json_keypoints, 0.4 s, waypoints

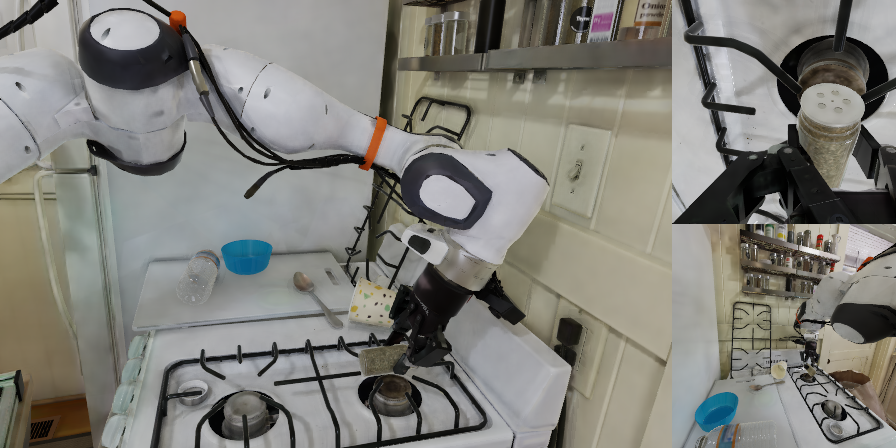R 619 -66 49, -30 26 -92, -22 -95 -20, 42. Camera 248 -533 458, 45 83 -32, 89 -46 5
{"arm": {"points": [655.3, -98.0, 159.4, 626.1, -36.9, 55.6, 612.7, -95.9, 43.1]}}

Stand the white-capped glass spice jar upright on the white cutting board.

{"arm": {"points": [623.8, -59.3, 215.2, 606.5, -10.6, 106.3, 605.9, -31.9, 99.2]}}
